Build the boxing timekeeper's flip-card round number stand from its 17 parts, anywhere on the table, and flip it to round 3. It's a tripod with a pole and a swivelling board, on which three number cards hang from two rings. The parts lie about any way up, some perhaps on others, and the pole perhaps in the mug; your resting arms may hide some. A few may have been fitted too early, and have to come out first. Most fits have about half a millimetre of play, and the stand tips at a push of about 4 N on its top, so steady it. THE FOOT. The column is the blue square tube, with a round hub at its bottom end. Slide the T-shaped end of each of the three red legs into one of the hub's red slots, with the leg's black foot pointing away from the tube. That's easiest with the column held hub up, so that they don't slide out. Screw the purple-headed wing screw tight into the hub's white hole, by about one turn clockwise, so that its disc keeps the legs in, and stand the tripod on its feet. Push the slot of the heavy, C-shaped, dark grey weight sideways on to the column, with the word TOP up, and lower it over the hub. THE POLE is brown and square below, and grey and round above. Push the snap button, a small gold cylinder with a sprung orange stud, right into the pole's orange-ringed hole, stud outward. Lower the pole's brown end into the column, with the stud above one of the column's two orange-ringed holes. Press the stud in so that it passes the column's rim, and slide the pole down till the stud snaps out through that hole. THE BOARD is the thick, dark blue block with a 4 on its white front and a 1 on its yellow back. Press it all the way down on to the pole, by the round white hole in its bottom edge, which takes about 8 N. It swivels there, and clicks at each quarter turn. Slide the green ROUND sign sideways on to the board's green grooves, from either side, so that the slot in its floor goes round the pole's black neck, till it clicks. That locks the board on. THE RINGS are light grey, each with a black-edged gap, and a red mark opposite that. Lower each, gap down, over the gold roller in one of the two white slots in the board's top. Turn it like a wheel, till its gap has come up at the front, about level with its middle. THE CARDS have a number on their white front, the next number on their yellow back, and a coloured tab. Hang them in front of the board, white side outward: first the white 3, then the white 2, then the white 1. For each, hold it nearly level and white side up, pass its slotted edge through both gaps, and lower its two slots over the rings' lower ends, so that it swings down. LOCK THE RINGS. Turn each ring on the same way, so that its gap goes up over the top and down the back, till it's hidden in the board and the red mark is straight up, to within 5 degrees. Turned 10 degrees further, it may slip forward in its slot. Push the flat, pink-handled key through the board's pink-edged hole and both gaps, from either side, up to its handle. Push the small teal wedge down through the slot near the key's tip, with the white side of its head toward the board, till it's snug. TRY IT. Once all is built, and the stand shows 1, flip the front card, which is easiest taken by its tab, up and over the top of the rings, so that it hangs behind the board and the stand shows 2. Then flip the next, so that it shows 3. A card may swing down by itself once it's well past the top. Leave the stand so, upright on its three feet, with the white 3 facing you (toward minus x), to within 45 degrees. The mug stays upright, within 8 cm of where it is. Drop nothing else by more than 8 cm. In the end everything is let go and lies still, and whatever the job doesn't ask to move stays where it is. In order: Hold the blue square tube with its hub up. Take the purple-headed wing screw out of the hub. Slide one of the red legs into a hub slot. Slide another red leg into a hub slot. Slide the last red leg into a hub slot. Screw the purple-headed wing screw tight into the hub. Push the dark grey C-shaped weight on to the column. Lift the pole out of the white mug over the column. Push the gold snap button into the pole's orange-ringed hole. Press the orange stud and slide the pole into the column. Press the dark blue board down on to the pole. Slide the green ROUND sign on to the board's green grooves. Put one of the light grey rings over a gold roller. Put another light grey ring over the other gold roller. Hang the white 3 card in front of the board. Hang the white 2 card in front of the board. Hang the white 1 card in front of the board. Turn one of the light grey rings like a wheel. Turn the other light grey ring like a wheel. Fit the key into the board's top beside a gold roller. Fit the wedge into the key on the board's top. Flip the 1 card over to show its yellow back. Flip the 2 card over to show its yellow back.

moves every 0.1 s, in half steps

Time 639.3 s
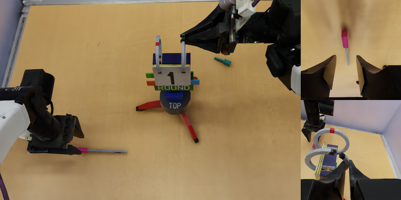C564 R501641351400499505505482598008 L433701317501600500507500600039

R504506502428500505492
R504506502430500505492
R504506502434498504492
R504504502438498504492
R504506504454500505492
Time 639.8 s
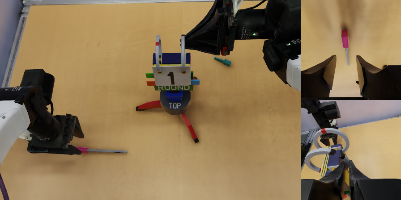C564 R500645352400500505504525597008 L433701317501600500507500600039

R504508504468500504492
R504502504484500503492
R504500502
R504498502
R504498504
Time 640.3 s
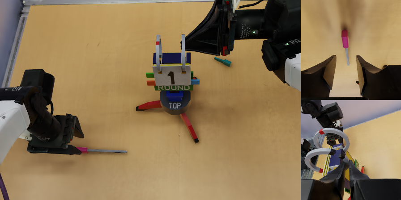C564 R501646352400499504504537593008 L433701317501600500507500600039

R502498504506502500492
R504498504506502500492
R502498504506502500492
R502498504506502500492
R502496502506502500492
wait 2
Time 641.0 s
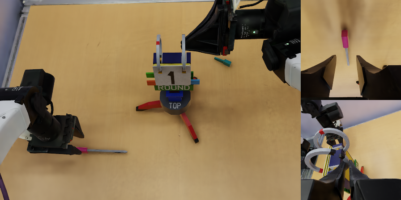C564 R501646352400499504503536593008 L433701317501600500507500600039

hold
hold
hold
R502500500500500500518
R502500500500500500518
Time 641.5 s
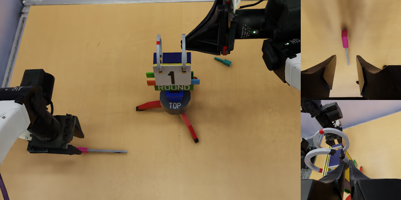C564 R501645352400499504504534594016 L433701317501600500507500600039

R502500500498500500516
hold
R498498496
R498498496
R498498496
R517498491500496500500
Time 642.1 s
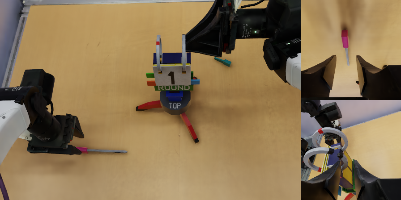C564 R501646352400499505504534594025 L433701317501600500507500600039

R539498487502494500500
R567500487518494499505
R587498486536496498505
R585484480570498497500
R574470475604498495500
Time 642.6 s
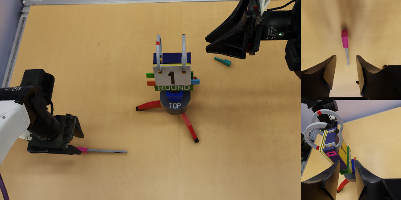C564 R515648353400500507507524597029 L433701317501600500507500600039

R552462470622496494500
R538462471628496493500
R526468474628498491500
R521476479624498492500
R513478481622500492500
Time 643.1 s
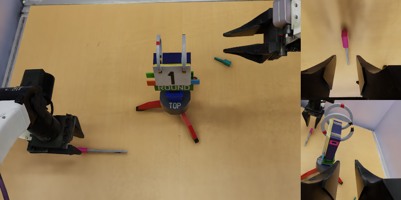C564 R522643348400500506505457590029 L433701317501600500507500600039

R509476481622500492500
R501478478622500492500
R494476476622500492500
R488474477622500492500
R485476479622502492500
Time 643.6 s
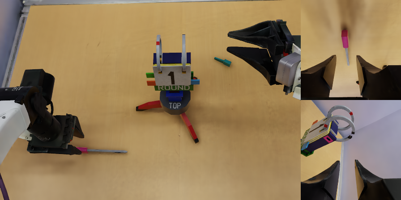C564 R523639344400500506503409542029 L433701317501600500507500600039

R473478482618504492500
R463482484612506492500
R447486488596506494500
R437492492578506495500
R437502494546504497500
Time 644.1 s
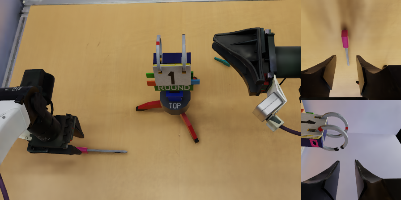C564 R514635340400499505500401484029 L433701317501600500507500600039

R441508494520502499500
R464512500
R480514507
R493514511
R497514510
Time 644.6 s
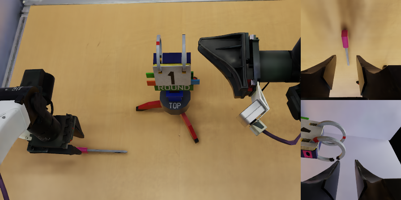C564 R508634339400499505500403478029 L433701317501600500507500600039

R495514508
R495514508
R494514506
R494512504
R496510504
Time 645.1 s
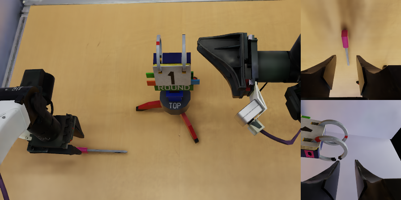C564 R508636340400499506500402479029 L433701317501600500507500600039

R498508502
hold
hold
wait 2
R490498501502498500491
R480498501502498500491
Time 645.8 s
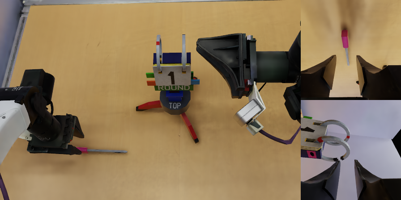C564 R507637340400500506499402479025 L433701317501600500507500600039

R474498504502498500493
R476494506
R482486507
R484484507504500502500
R482484503
